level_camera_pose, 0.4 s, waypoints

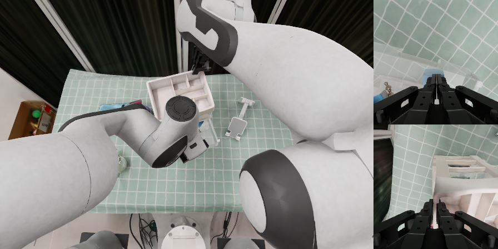R 37 602 462, -26 96 -8, 28 0 -96, 5. L -9 725 208, 0 100 2, -84 1 -55, 1. Camera 848, 1 93 38, 100 -1 0
R509650366474596492528500404005 L498681302500600502416501445001

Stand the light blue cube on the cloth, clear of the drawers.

R509650366474596492528500404000 L498681302500600502416501445000
